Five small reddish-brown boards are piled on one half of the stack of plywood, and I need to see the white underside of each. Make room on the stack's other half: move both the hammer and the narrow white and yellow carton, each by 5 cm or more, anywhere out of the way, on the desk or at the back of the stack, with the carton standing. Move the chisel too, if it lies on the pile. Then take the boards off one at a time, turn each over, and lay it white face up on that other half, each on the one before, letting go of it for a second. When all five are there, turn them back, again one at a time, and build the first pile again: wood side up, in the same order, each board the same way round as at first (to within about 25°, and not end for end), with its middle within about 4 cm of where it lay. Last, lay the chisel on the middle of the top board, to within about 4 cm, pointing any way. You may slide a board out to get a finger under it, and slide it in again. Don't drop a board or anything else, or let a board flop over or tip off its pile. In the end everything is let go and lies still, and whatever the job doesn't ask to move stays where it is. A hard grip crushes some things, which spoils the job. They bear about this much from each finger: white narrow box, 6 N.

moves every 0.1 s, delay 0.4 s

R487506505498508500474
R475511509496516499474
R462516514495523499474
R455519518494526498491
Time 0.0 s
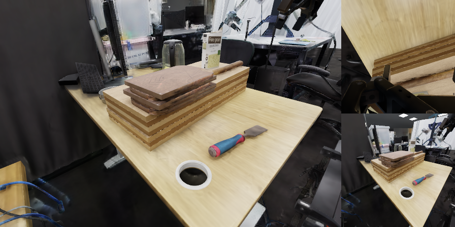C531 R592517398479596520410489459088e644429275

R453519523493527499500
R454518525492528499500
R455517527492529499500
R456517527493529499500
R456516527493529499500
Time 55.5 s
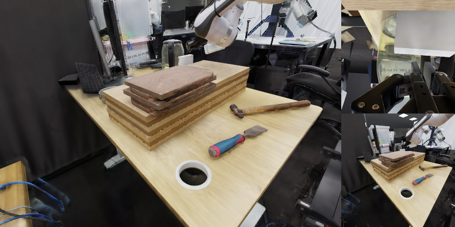C531 R521544496451559564424507436021e603472364

R499489499509478481500
R499488501509478481500
R499488503509479482500
R499489503510479482500
R498489503510479482500
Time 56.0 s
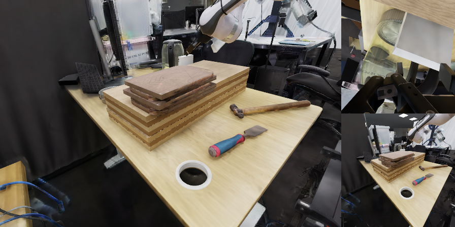C531 R522546494450566556443524421057e607471365

R498490504509478482500
R497490504509478482500
R497490506509478483500
R497491507510478483500
R496493507510478483500
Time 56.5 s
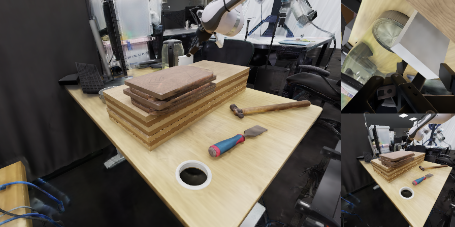C531 R523547492452573549473540413057e609471365

R495495508509478483500
R493495508509478484500
R492495509509478484500
R491495509510479484500
R490496509510479484500
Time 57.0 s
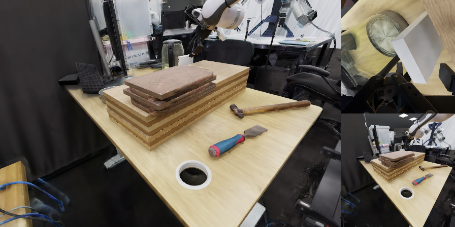C531 R524547490459581541510549413057e608471365

R489498510509483487500
R489499512507486489500
R490501514506490493500
R490502515506493495500
R491501515505495497500
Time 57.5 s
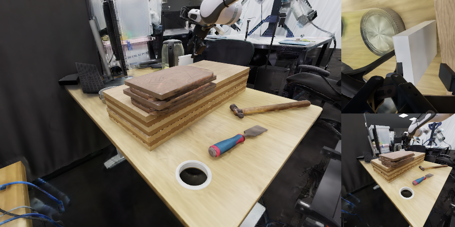C531 R524548490466586537541549423057e606474365

R491501515505497498500
R490500514505497498500
R490499514505497498500
R490497512504497498500
R491495511504497499500
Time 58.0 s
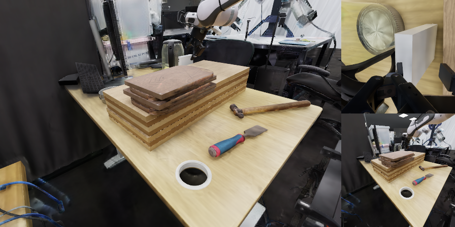C531 R523552491469588536551548428057e604478367

R492493510504498499500
R493491509505498499500
R492491508504498499500
R492491508504497498500
R493492507504498499500
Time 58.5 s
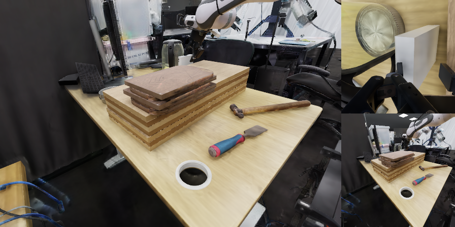C531 R522554493469588536551548429057e602481367

R495495505503499499500
R498498503
R501500502
R502500502
hold
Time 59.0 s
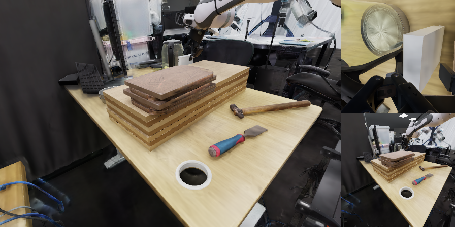C531 R520552494469587538553549431057e601483367

hold
hold
hold
R499502500
R498505501
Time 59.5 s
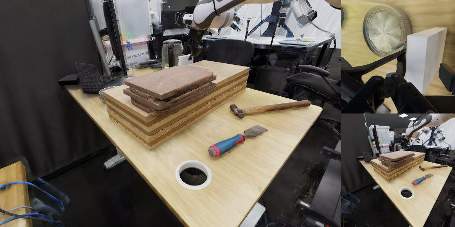C531 R520552495469587539553550431057e600484367

R497507502
R496508503
R495508504
R494508504
R495508503
R496507503
R498506501499499499490
R499504499498499498490
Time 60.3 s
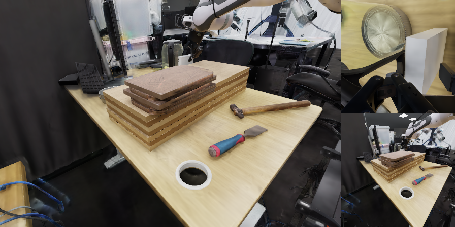C531 R520554496469587539553550431057e599486368

R500503497498499498489
R501502496497500498500
R501502495497500498500
R502502494496500497500
R502502494496500497500
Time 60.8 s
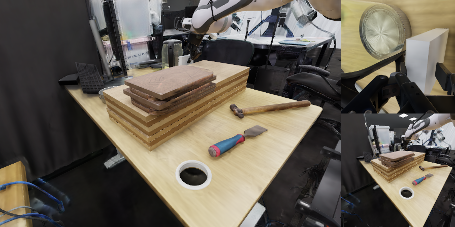C531 R520557496469587539554549431047e598489368

R501502494496500497500
R501503494497500497500
R501503495497500498500
R501503495497500498500
R501502495497500498500
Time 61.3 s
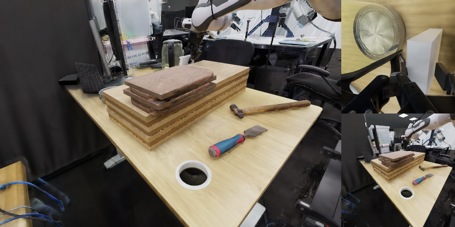C531 R521557495472589535555545430046e598490368

R500501496
R499501497
R498501497
R498501498
R498501498
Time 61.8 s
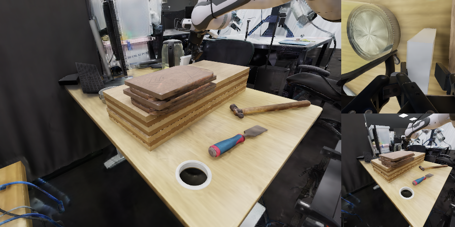C531 R522558494474591532556541428046e597490368

R498500498
R498500498
R498500498
R498500499
hold
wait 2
